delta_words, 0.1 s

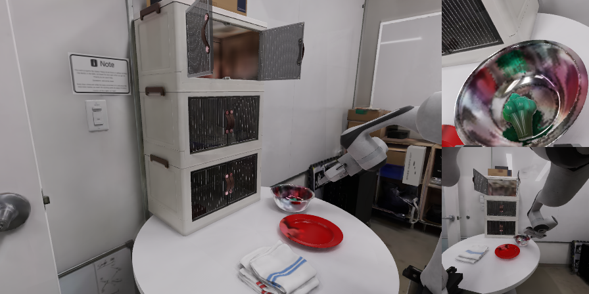R 446 397 999, -73 66 16, 49 36 79, 43. Camera 532, 0 23 97, 100 1 0

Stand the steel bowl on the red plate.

R left 1 down 7 away 24 tipnear 2 cw 5 tipleft 1 open 1
